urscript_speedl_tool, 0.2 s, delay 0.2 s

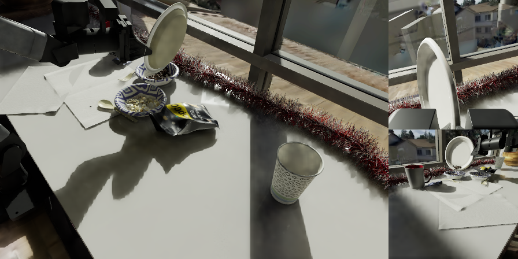R -121 322 671, 86 10 50, 49 14 -86, 5. Camera 476, 2 67 74, 100 -3 0

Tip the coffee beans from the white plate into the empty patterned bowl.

speedl(in_tool([0.005, -0.009, -0.004, 0.01, 0.06, -0.08]), a=5)
rq_move(255)
